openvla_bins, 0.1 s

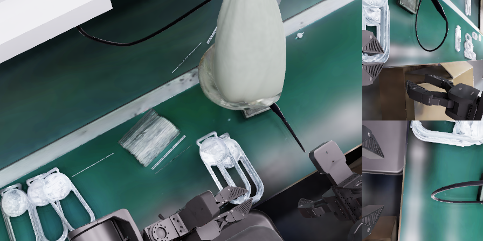R 310 163 995, -9 10 99, 83 -54 13, 81. L 132 167 948, 71 -22 67, 48 84 -24, 15. Camera 1051, 0 -28 -96

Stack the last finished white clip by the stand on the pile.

128 128 128 128 128 128 193 129 130 127 128 128 128 0
